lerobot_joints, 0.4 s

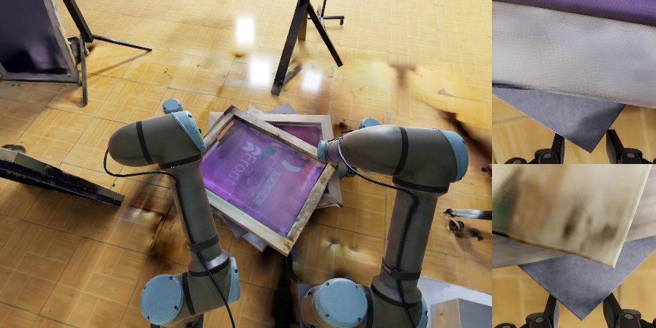R joints -96 -134 -102 -35 89 -83, 590 -435 55, -1 0 -100, 97 -23 -1, 42. L joints -72 -141 -87 -40 91 133, 700 322 53, -1 0 -100, -91 42 1, 42. Camera -110 -8 1224, 53 3 -85, 2 -100 -2
{"right_j1.pos": -96.2, "right_j2.pos": -134.4, "right_j3.pos": -101.9, "right_j4.pos": -35.1, "right_j5.pos": 88.9, "right_j6.pos": -83.3, "right_grip.pos": 48, "left_j1.pos": -71.9, "left_j2.pos": -141.4, "left_j3.pos": -87.3, "left_j4.pos": -40.1, "left_j5.pos": 90.5, "left_j6.pos": 132.7, "left_grip.pos": 47}

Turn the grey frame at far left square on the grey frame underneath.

{"right_j1.pos": -95.6, "right_j2.pos": -135.7, "right_j3.pos": -99.0, "right_j4.pos": -36.6, "right_j5.pos": 88.7, "right_j6.pos": -85.8, "right_grip.pos": 48, "left_j1.pos": -70.7, "left_j2.pos": -139.5, "left_j3.pos": -91.6, "left_j4.pos": -37.5, "left_j5.pos": 90.5, "left_j6.pos": 130.9, "left_grip.pos": 48}
